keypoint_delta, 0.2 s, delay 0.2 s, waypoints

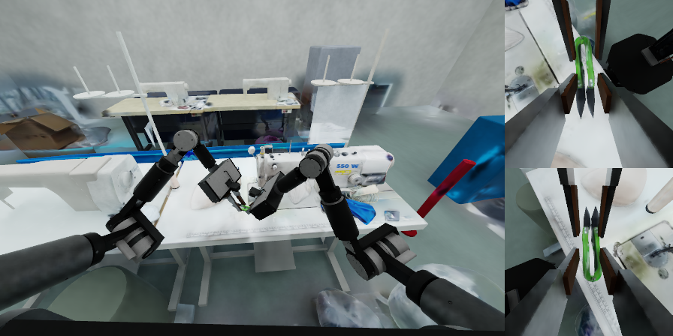R -15 492 403, -52 82 24, 42 0 91, 24. L -52 495 419, 51 82 -26, -46 0 -89, 24. Base. Head 0 37. Camera 604, -1 61 79, 100 2 0

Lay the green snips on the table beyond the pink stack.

R500500500491500481509500519 L501500501507499513492500484
